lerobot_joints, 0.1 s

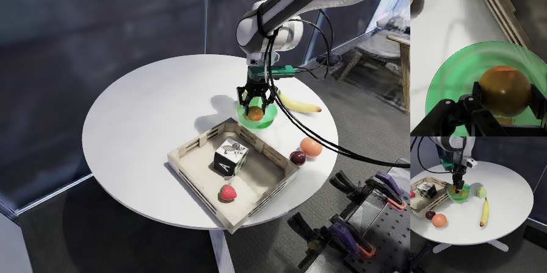R joints -2 45 -6 -92 15 120 16, 612 -48 82, -26 18 -95, 53 85 2, 57. Camera 225 498 612, 54 -44 -71, -62 -78 1
{"j1.pos": -2.5, "j2.pos": 45.0, "j3.pos": -5.7, "j4.pos": -92.1, "j5.pos": 14.7, "j6.pos": 119.9, "j7.pos": 16.5, "grip.pos": 65}

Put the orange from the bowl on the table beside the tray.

{"j1.pos": 2.2, "j2.pos": 38.6, "j3.pos": -5.7, "j4.pos": -93.2, "j5.pos": 11.7, "j6.pos": 121.3, "j7.pos": 17.8, "grip.pos": 19}
